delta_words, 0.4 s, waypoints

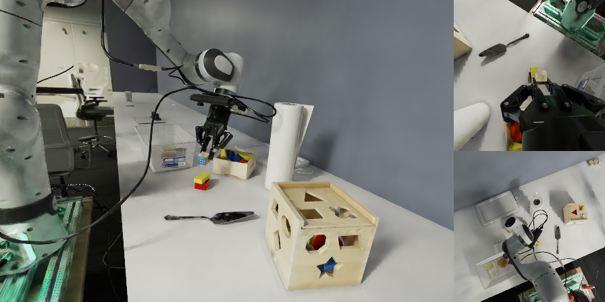R -54 247 701, -24 89 -39, -88 -3 48, 30. Camera 350, 1 31 95, 100 -5 0

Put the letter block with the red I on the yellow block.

R left 6 down 22 near 15 tipnear 12 ccw 6 tipleft 4 close 30
